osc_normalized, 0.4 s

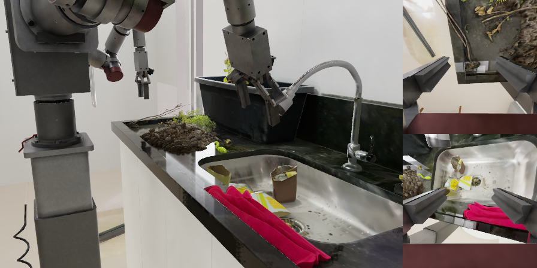R 340 -397 189, 41 29 -87, 13 -96 -26, 82. L 322 453 120, 3 -3 -100, -3 -100 3, 82. Camera -83 -1011 326, 41 88 -24, 91 -42 0

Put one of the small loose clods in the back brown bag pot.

[-0.040, 0.578, 0.073, 0.292, 0.164, -0.035, -0.99, 0.000, 0.000, 0.000, 0.000, 0.000, 0.000, -0.99]
